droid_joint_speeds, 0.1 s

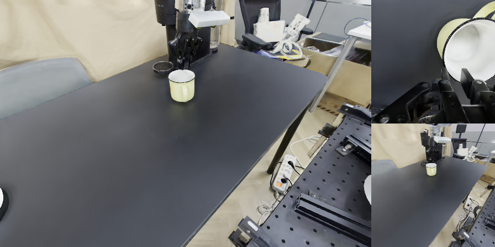R joints -3 31 0 -110 13 141 -13, 634 -16 104, 3 13 -99, 0 99 13, 23. Camera 165 389 396, 56 -48 -68, -67 -74 -3

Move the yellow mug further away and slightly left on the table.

[-0.07, -0.02, 0.03, -0.10, 0.01, 0.02, -0.08, 0.50]
